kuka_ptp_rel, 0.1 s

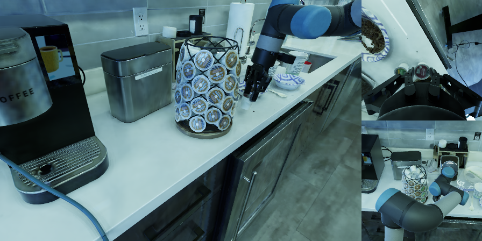R joints -195 -76 106 -118 -79 94, 560 36 85, 1 19 -98, -95 32 6, 45. Camera 72 569 402, 74 -39 -54, -45 -89 2

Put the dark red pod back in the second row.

PTP_REL {A1 -0.73, A2 -0.25, A3 -0.25, A4 1.13, A5 1.65, A6 -0.90}
GRIP(4.9)
